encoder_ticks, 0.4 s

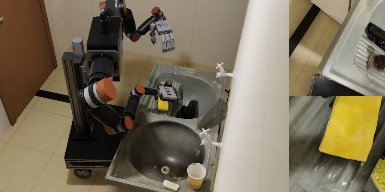R joints 122 -98 10 78 -28 -62 -100, 434 -61 -14, -39 6 -92, -89 24 39, 93, tips -100 -49 145, -134 -161 144, -104 -176 142, -77 -193 139. L joints -100 -70 -125 102 -106 -107 -118, 410 360 163, 1 -1 -100, 72 -69 1, 99, tips -103 48 144, -132 166 143, -102 181 142, -71 192 139. Torso joints 511. Base. Head 0 43. Camera 345 -1852 1720, -2 73 -69, 100 2 0
3441,934,2161,2937,1725,1338,913,93,-100,-49,145,-134,-161,144,-104,-176,142,-77,-193,139,916,1255,625,3205,836,830,702,99,-103,48,144,-132,166,143,-102,181,142,-71,192,139,511,0,0,2048,2048,2536

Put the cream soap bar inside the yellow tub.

3454,930,2173,2966,1744,1302,880,97,-100,-49,145,-134,-161,144,-105,-176,142,-77,-193,139,916,1255,625,3205,836,830,702,99,-103,47,144,-132,167,143,-102,181,142,-71,192,139,511,0,0,2048,2048,2535
